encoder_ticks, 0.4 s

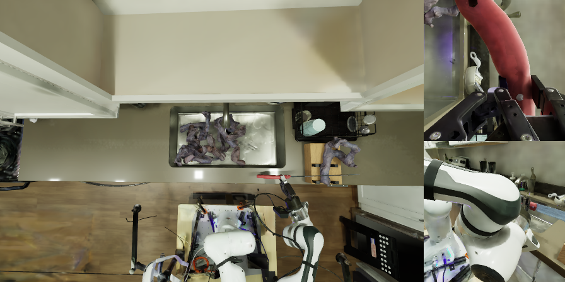R joints 9 -59 -85 -155 43 131 -34, 338 -260 148, 90 43 -1, 1 1 100, 31. Camera 420 54 1150, 9 6 -99, 5 -100 -6
2155,1374,1084,282,2533,3534,1660,31

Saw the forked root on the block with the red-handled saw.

2051,1341,1190,141,2575,3587,1642,0
